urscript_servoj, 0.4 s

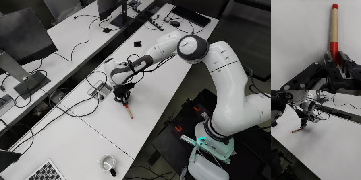R joints -22 70 48 -89 -34 108 47, 508 217 23, -52 11 -85, 21 98 -1, 15. Camera 138 455 929, 39 -35 -85, -67 -74 0
servoj([-0.3876, 1.2158, 0.8428, -1.5513, -0.5873, 1.8831, 0.8232])
rq_move(210)

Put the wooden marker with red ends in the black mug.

servoj([-0.4248, 1.1435, 0.8868, -1.5970, -0.5544, 1.8522, 0.8300])
rq_move(255)
